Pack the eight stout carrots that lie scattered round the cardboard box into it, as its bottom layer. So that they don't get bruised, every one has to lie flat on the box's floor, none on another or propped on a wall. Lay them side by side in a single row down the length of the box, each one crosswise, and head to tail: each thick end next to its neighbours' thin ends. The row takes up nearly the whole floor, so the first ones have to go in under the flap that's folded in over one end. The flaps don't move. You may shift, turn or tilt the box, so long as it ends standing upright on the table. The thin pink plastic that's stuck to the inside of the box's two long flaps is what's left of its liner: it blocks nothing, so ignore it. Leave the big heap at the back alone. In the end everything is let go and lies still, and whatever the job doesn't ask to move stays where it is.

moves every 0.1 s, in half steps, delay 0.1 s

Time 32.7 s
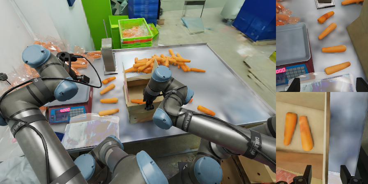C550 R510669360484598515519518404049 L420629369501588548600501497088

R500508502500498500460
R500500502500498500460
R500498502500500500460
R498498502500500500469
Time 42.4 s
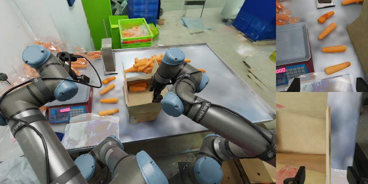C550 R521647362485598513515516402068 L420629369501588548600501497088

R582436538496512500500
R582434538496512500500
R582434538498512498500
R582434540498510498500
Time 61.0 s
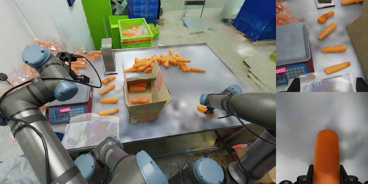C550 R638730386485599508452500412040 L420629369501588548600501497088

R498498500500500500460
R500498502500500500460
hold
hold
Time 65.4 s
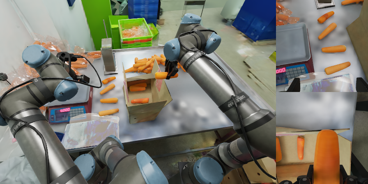C550 R541634387484598492513494401040 L420629369501588548600501497088

R397668563488492499490
R359748568482488497490
R404680540488492499490
R405704522486490497490
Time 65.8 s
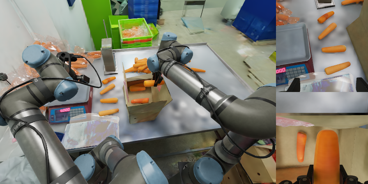C550 R524665397486598484518487403040 L420629369501588548600501497088

R402738502484488497490
R416708498486490497490
R437682479488492497490
R451666472490494496490
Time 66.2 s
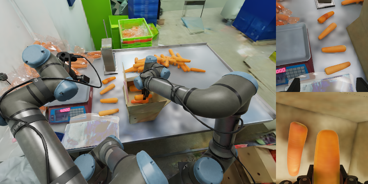C550 R508702398489596475524478405040 L420629369501588548600501497088

R452668466488492497490
R481574483494496498490
R494516494
hold
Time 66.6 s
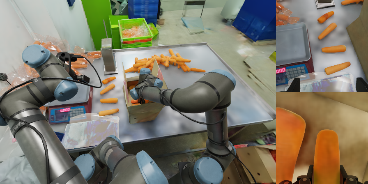C550 R502724394492595469526472408040 L420629369501588548600501497088

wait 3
R498510502
R498524502
R500528500
R502518498500500500514
R500506498500500500506
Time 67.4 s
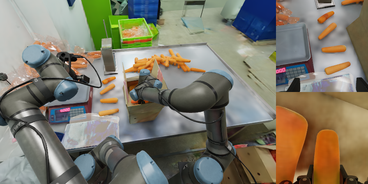C550 R502727394492595469527472408040 L420629369501588548600501497088

R500502500500500500506
hold
hold
hold
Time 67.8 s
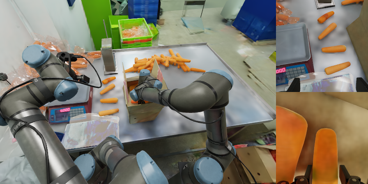C550 R502728394491595469527472408046 L420629369501588548600501497088

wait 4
R498482504
R498464508
R501428514
R505404516
R511380512506502504500
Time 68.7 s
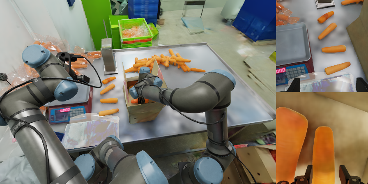C550 R502720395492595468526472408046 L420629369501588548600501497088

R516374507510504508500
R522370503512504509500
R526374499512504509500
R526372499512504509500
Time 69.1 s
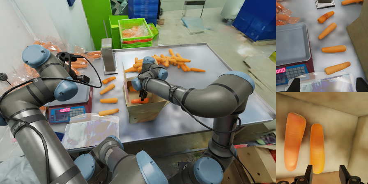C550 R505698396487596474526478406046 L420629369501588548600501497088

R528372497513504511500
R528372499512504509500
R526370497512504509500
R526370499512504509500
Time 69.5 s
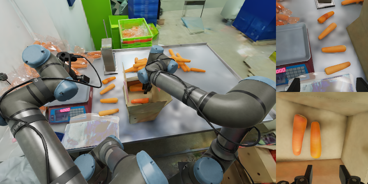C550 R510676396481596482524487404046 L420629369501588548600501497088

R528372497513504511500
R530372497513504511500
R530374495512504509500
R538376494512504509500
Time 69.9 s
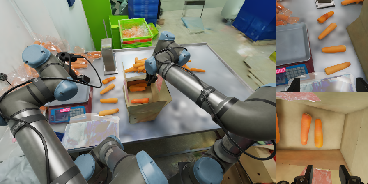C550 R515653395474596490522496403046 L420629369501588548600501497088

R546378494514502509500
R560384493512502509500
R568388491512504509500
R580398488512504509500
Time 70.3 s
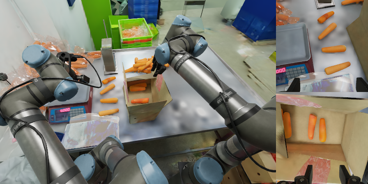C550 R524632394469595498521505402046 L420629369501588548600501497088

R585404486515504511500
R593412486512504509500
R597416486512504509500
R601422485512504509540
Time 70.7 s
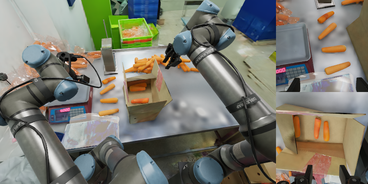C550 R540615392463593506517514402046 L420629369501588548600501497088

R601424483513504511540
R595428486512504509540
R587432486510502508528
R566450489508502506515
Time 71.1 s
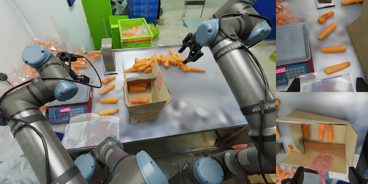C550 R558602390458590514514522403079 L420629369501588548600501497088

R548462492506502506500
R522482495
R510488496
R500496496
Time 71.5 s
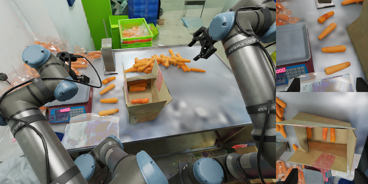C550 R566596389455588518512526404088 L420629369501588548600501497088

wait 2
L500502502
L498504504498496498500
L494510510498492496500
L493516514496488492500
L491522520494484490500
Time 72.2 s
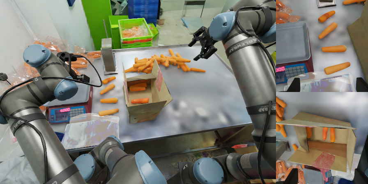C550 R566596389455588518512526404088 L419630370501588547600499500088

L491528526491480488500
L489532533491476488500
L490538535489474488500
L490544539487470487500
